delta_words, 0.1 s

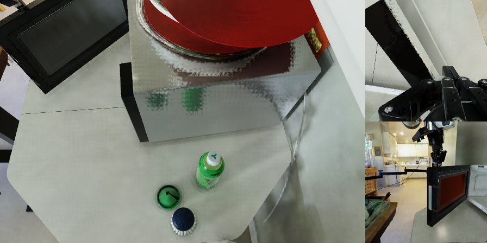R -441 451 583, 15 99 9, -37 -3 93, 0. Camera 743, 0 89 45, 100 0 0

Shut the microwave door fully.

R right 31 down 8 near 34 tipnear 2 tipleft 1
